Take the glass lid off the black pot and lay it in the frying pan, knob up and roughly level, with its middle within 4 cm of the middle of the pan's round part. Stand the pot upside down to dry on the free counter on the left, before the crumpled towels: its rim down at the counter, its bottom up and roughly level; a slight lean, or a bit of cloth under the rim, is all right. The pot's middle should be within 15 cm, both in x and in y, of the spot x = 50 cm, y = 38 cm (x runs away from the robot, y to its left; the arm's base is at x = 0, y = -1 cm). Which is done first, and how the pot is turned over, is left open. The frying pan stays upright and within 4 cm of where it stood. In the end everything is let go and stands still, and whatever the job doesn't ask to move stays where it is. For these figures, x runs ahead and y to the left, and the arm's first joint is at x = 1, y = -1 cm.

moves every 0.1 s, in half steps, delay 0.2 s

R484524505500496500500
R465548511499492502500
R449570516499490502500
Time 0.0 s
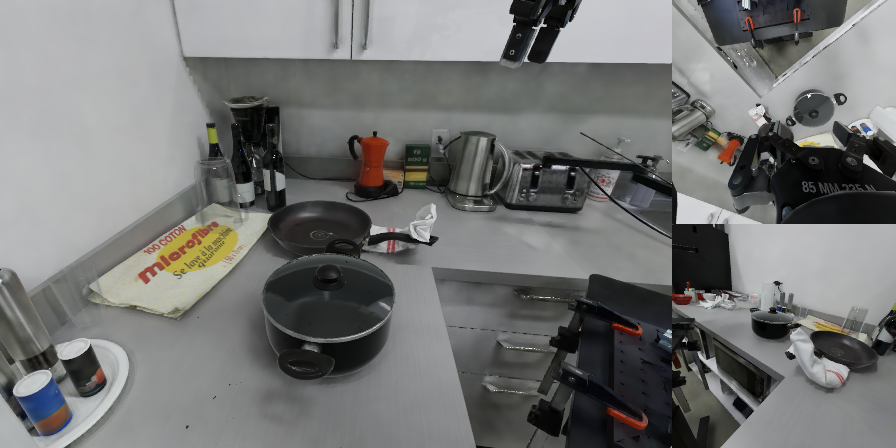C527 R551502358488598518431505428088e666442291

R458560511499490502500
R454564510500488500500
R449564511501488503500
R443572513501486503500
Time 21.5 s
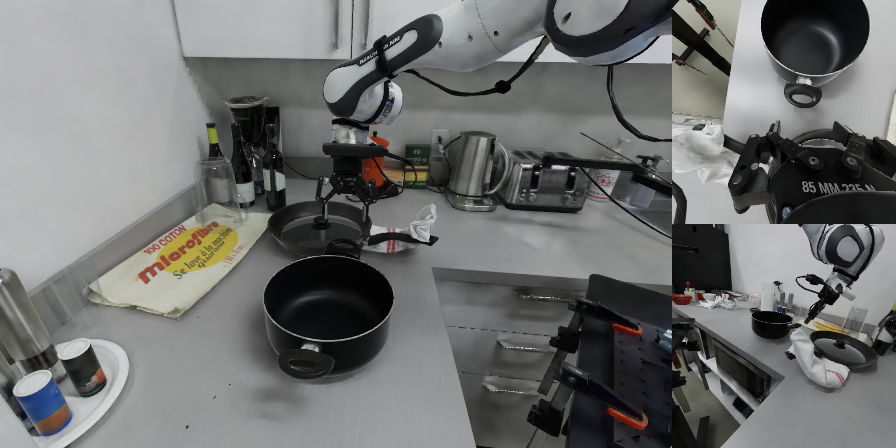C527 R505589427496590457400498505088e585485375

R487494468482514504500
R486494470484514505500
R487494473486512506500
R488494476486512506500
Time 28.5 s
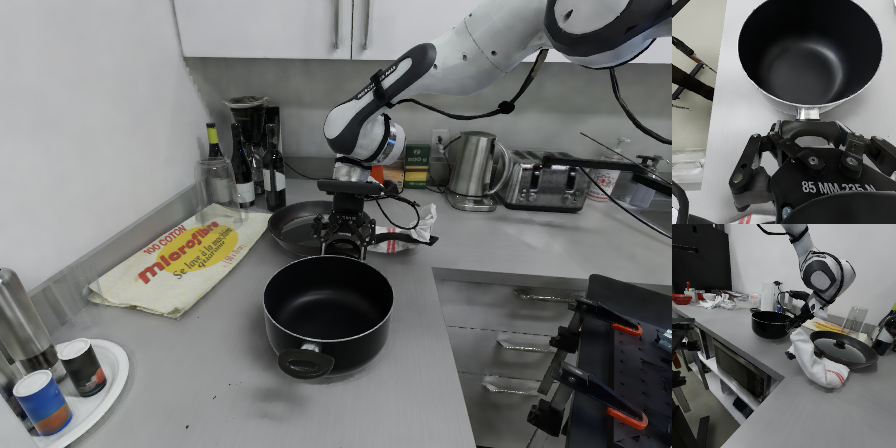C527 R503605409490584447402500518085e584486375

R498498499500500500460
hold
hold
hold
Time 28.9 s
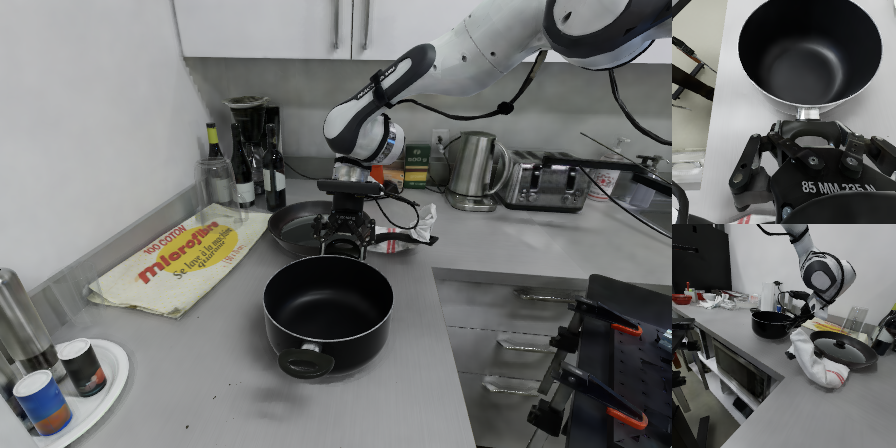C527 R502605409491584446402500518085e584485375

hold
R490454488495506502490
R480410478490510502490
R463396458481516506490
R447394442475522509490
R442408435472526510490
R440428430470528514490
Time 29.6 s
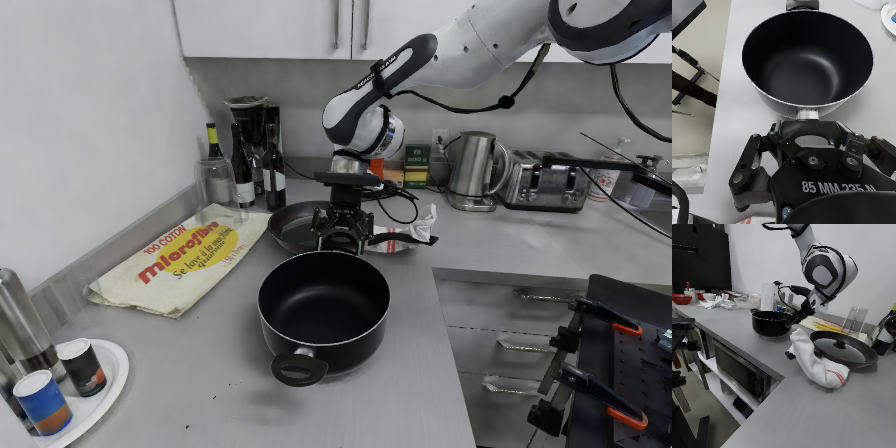C527 R498596405487580442402500521085e585484374

R443444424469528515490
R446450423469528515490
R443458424471526521490
R440462425473524526490
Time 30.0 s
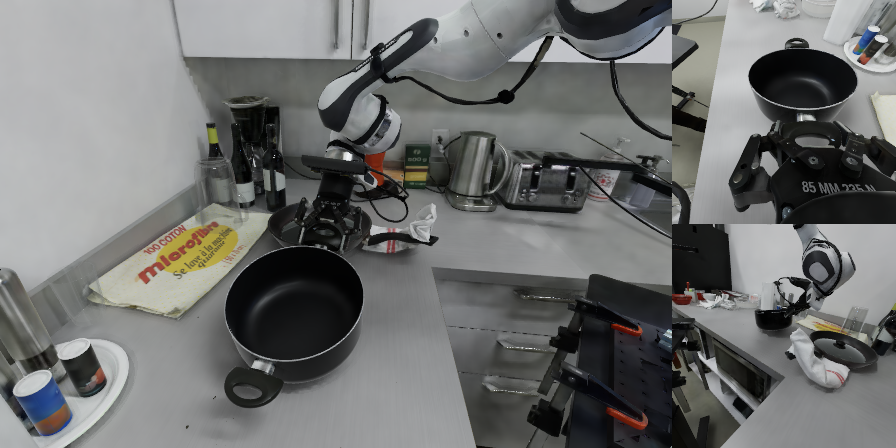C527 R488589395475570433405496532085e586482374

R448468436477518526490
R454472442482512534490
R457476450487508536490
R458478455491506538490
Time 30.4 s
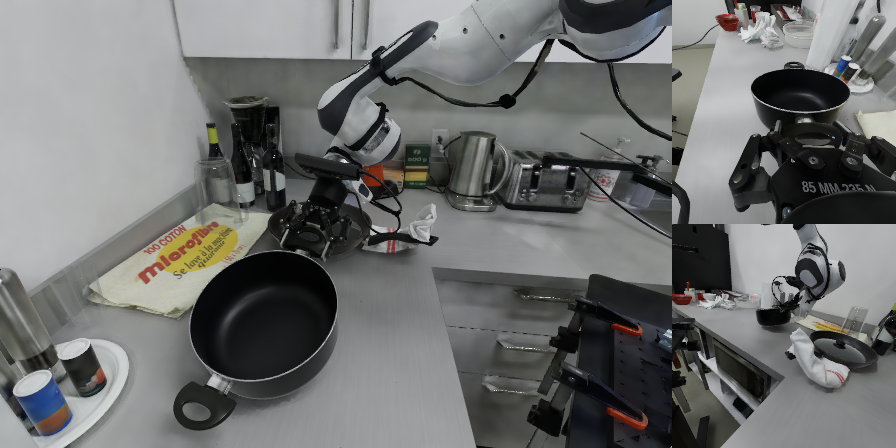C527 R480586385462557427409491540085e587482375

R470484471495506527490
R475482475498504529490
R477480479501502528490
R477480479500500530490
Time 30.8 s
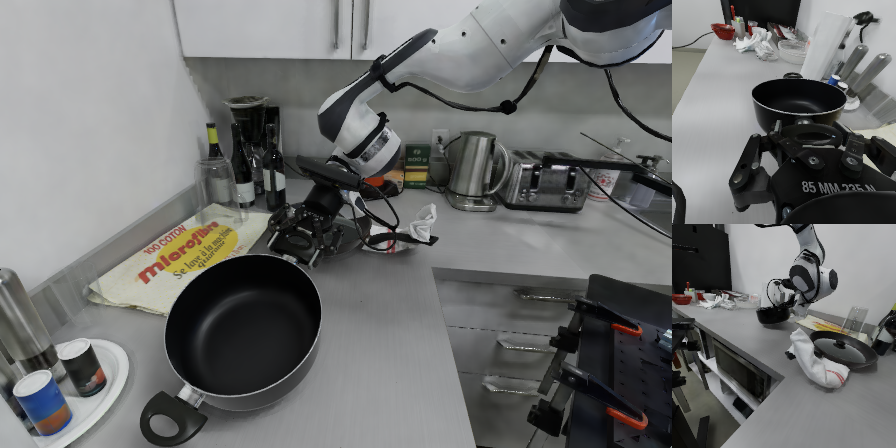C527 R475584379455548425411480540085e587483376

R478482482502502526490
R479484484500502525490
R481482485503500529490
R482480486505498532490
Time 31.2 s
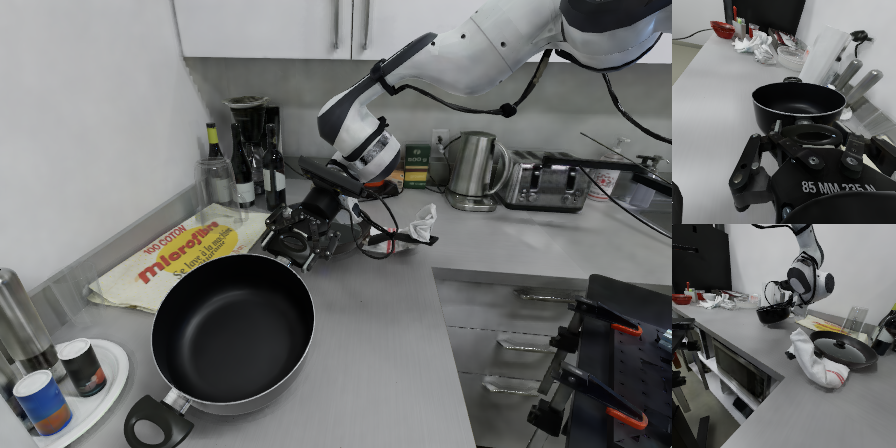C527 R472583376452543424413469538085e588483377

R484480487506496535490
R486482492505500530490
R488486496503502520490
R491488500501504514490
